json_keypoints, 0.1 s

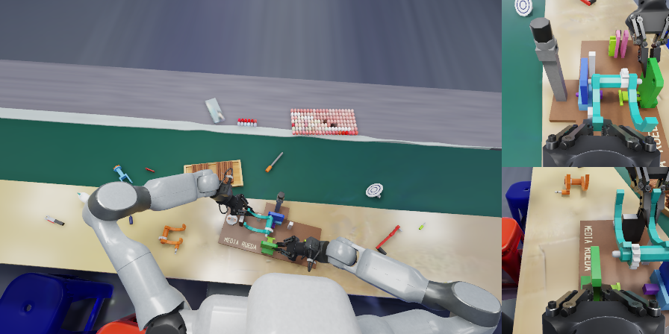R 294 -51 80, 12 70 -71, 98 -18 0, 12. L 418 42 104, -12 -66 -75, -99 17 0, 12. Camera 69 37 1256, 44 2 -90, 8 -100 1
{"right": {"points": [279.4, -134.8, 165.2, 278.6, -48.5, 80.3, 310.1, -54.2, 80.2]}, "left": {"points": [431.9, 120.5, 193.7, 402.1, 44.6, 104.2, 433.7, 39.1, 104.1]}}

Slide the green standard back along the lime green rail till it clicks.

{"right": {"points": [279.5, -134.9, 165.3, 284.5, -49.7, 80.3, 304.2, -53.2, 80.3]}, "left": {"points": [434.9, 120.0, 193.4, 411.0, 42.8, 104.2, 430.7, 39.4, 104.1]}}
